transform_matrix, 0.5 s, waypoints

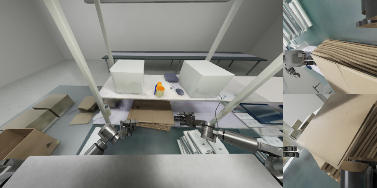R 508 -370 147, 31 95 -3, -8 5 100, 121, tips -60 -30 152, -100 -165 147, -77 -189 142, -6 -90 64. L 409 49 168, 29 -96 5, 15 0 -99, 128, tips -62 47 147, -95 192 126, -73 218 120, -11 105 32. Base. Camera 56 1 860, 76 0 -65, -1 -100 0
right matrix: -0.946 -0.082 0.315 0.508 0.311 0.054 0.949 -0.370 -0.095 0.995 -0.026 0.147; gripper: 0.121; thumb: -0.060 -0.030 0.152; index: -0.100 -0.165 0.147; middle: -0.077 -0.189 0.142; ring: -0.006 -0.090 0.064
left matrix: -0.945 0.151 0.290 0.409 -0.294 -0.002 -0.956 0.049 -0.144 -0.988 0.046 0.168; gripper: 0.128; thumb: -0.062 0.047 0.147; index: -0.095 0.192 0.126; middle: -0.073 0.218 0.120; ring: -0.011 0.105 0.032
base: 0.000 0.000 0.000

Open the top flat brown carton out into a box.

right matrix: -0.945 -0.082 0.315 0.508 0.312 0.053 0.949 -0.369 -0.094 0.995 -0.024 0.148; gripper: 0.124; thumb: -0.060 -0.031 0.151; index: -0.099 -0.164 0.147; middle: -0.077 -0.187 0.143
left matrix: -0.945 0.151 0.290 0.409 -0.294 -0.002 -0.956 0.019 -0.144 -0.988 0.046 0.168; thumb: -0.062 0.048 0.147; middle: -0.073 0.219 0.119
base: 0.001 0.000 0.000
